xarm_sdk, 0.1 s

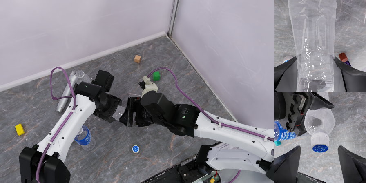R 260 -94 184, 69 39 -61, -3 -83 -56, 67. L 333 -56 115, 18 -15 -97, 62 -75 23, 48. Camera -3 -2 848, 46 -21 -86, -42 -91 0
right.set_servo_cartesian([260.1, -94.1, 184.0, -137.5, -33.7, -29.3])
right.set_gripper_position(667)
left.set_servo_cartesian([333.3, -56.4, 115.2, 166.4, -2.5, 40.1])
left.set_gripper_position(480)

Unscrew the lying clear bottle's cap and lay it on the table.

right.set_servo_cartesian([261.5, -92.4, 179.8, -136.6, -33.9, -29.5])
right.set_gripper_position(556)
left.set_servo_cartesian([334.0, -57.1, 117.1, 166.2, -2.6, 40.0])
left.set_gripper_position(438)
